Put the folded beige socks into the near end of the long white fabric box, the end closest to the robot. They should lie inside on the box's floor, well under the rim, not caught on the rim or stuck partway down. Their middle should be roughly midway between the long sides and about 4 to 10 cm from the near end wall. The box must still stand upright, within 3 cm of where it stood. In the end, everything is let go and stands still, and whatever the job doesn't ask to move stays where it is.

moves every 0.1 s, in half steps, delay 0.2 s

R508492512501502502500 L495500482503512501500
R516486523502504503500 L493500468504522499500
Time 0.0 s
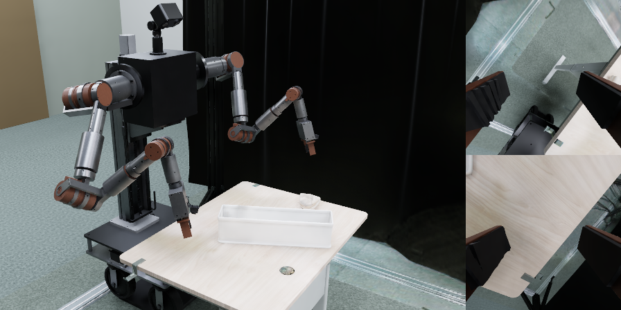C520 R464690585523596484511482402072e386666593 L591690772525595483507481402072e516672786

R533474545506506506500 L486500437509544499500
R544464562507510507500 L478502411512562499500e528502517
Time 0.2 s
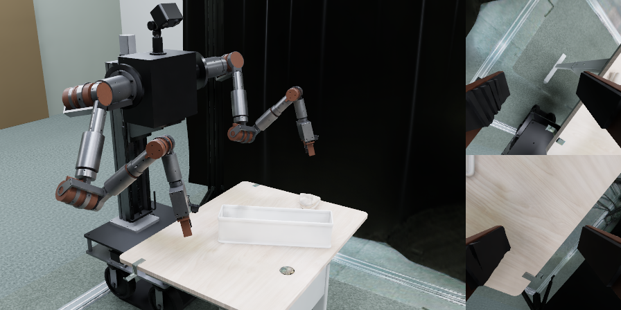C520 R465689586522596484510482402072e388666594 L590690770524596483501483402072e516672786

R560456578507512507500e607470515 L471502394512574499500e543498517
R568454587510512508500e614462522 L473502388516580499500
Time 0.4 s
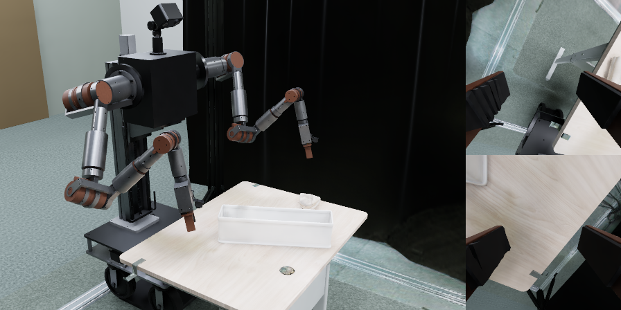C520 R469685593518597486506485401072e399664595 L587690758519596482475487404072e518672786

R571456590510510510500 L471500382516578499500
R571462594510512510500 L470500380514576500500
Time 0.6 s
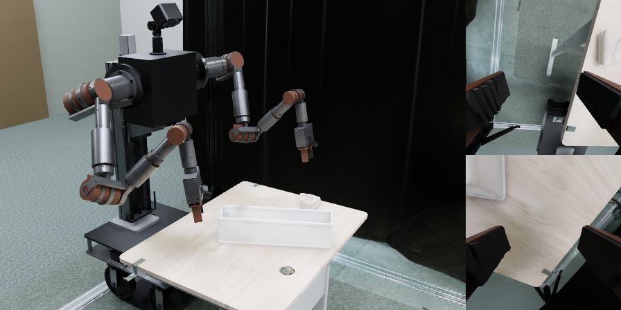C520 R476681602514598489501489401072e410661598 L582691746513598483447492416072e522671786

R573468598511512509500 L471504382514574500500e561460480
R572474599511512509500e589458553 L472506381513574498500e566450477
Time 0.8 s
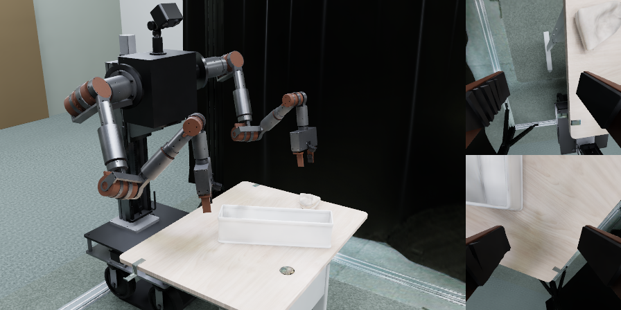C520 R481678609510599491498492400072e419658602 L580691736509598485429495430072e526668784

R563482590508510509500e571458544 L476514390513576498500
R554486577506508508500 L475516391514576500500
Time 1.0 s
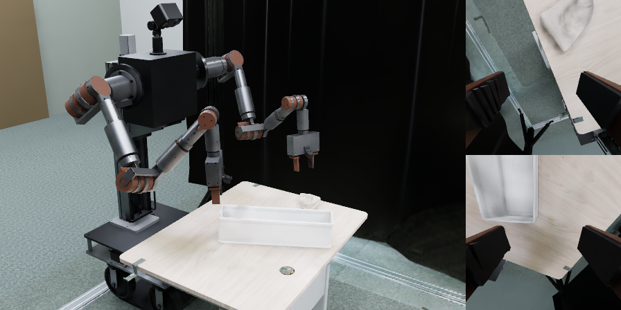C520 R489675619506600495493495400072e429655609 L576692723505599488412498452072e532663780

R539492558504506507500 L477520405514570500500
R527496540505504504500 L480520414513566501500
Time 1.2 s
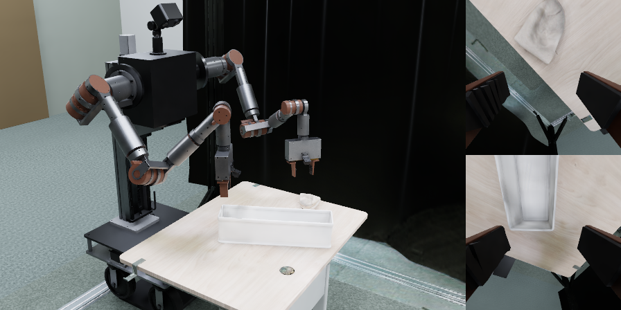C520 R496673629502600498489499401072e438650615 L572695708501600493401501488072e538655774

R512500518e509486499 L488516440510548500500e529432461
R503502508e500488483 L496510462506530498500e525448476
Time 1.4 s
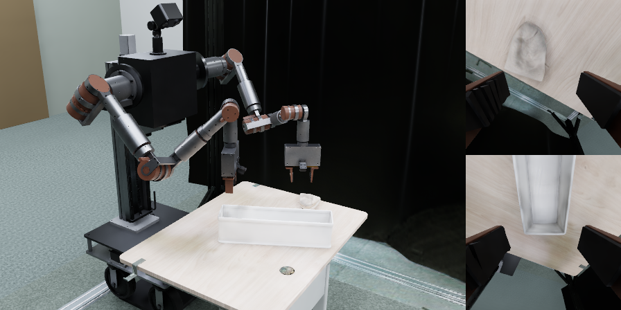C520 R499672633501600500488500401072e441648617 L570697701500600497400500508072e540649769

L503506486502514499500
L503500498
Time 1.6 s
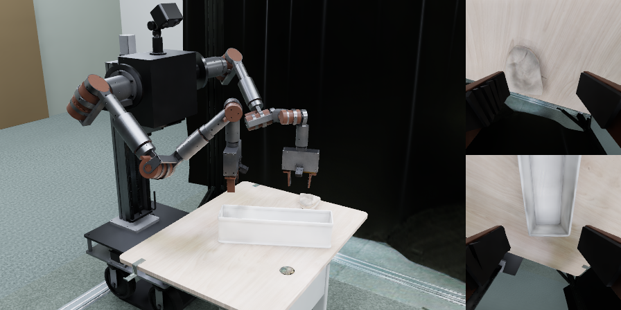C520 R500672634500600501487501401072e442647617 L568698694500600500403500524072e542642765

L506500501
L506500501
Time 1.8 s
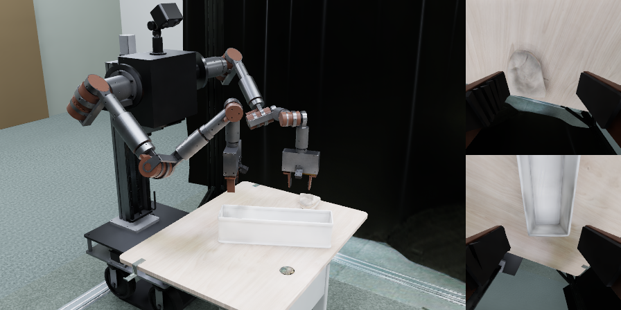C520 R500672634500600500487500401072e441646616 L568698693500600501404500529072e543640764

hold
hold
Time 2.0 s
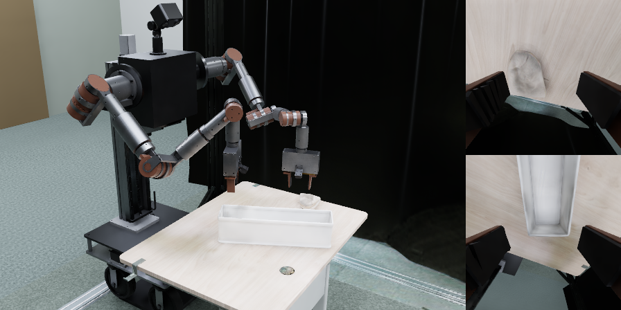C520 R500672634500600500487500401072e441646616 L568698693500600501404500528072e543640764

hold
hold
hold
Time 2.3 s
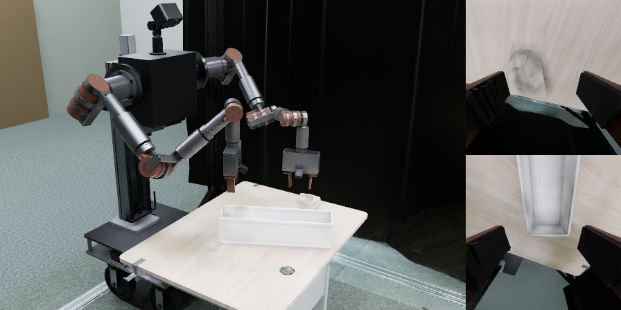C520 R500672634500600500487500401072e441646616 L568699693500600501404500528072e543639764

hold
L516502492498502501500
L532502483494506502500
L536498483494506502500
L536500483494504502500
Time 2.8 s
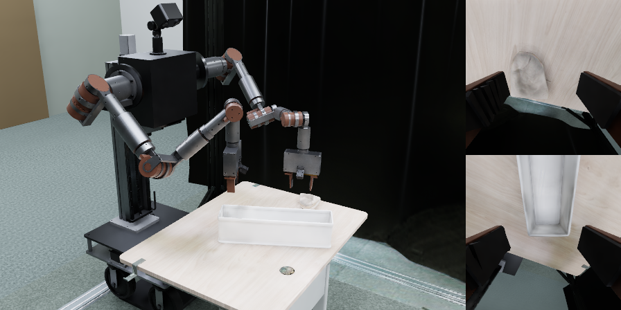C520 R500672634500600500487500401072e441646616 L571699691499600498405500531072e544637764

L521498488
L506498498e511490502
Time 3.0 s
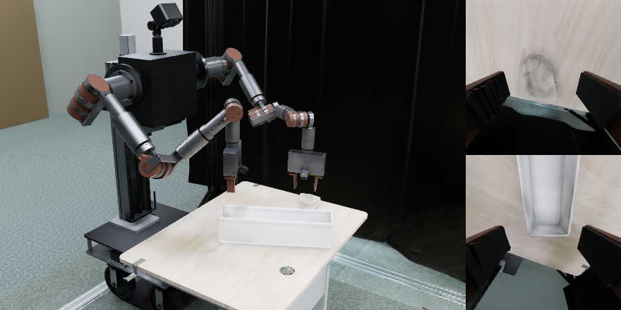C520 R500672634500600500487500401072e441646616 L575699689499600496405500532072e546635763

Le509494503
hold
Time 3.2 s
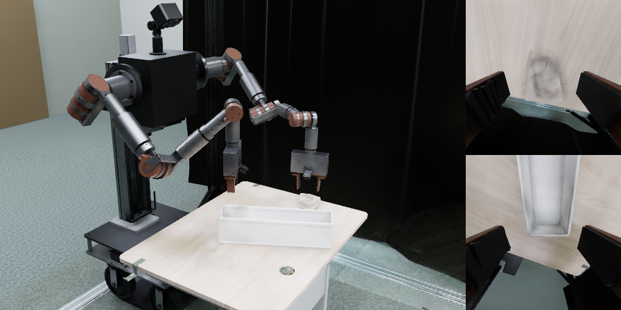C520 R500672634500600500487500401072e441646616 L576699689498600495405499532072e547633763

hold
hold
